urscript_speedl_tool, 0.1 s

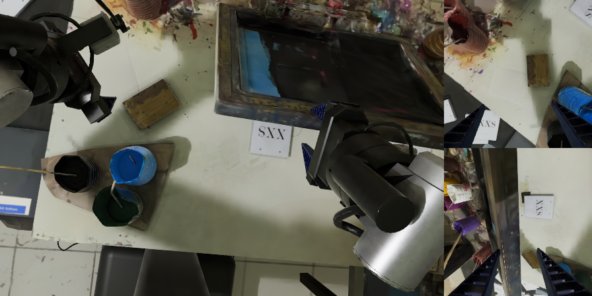R 231 602 55, 5 92 38, -14 38 -91, 58. L -121 687 154, 34 91 22, 54 0 -84, 101. Camera 873, 14 99 4, 99 -14 0

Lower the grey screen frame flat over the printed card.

speedl(in_tool([0.000, 0.057, 0.019, -0.09, -0.02, 0.03]), a=5) # right
rq_move(115) # right
speedl(in_tool([0.000, 0.000, 0.000, 0.00, 0.00, 0.00]), a=5) # left
rq_move(3) # left
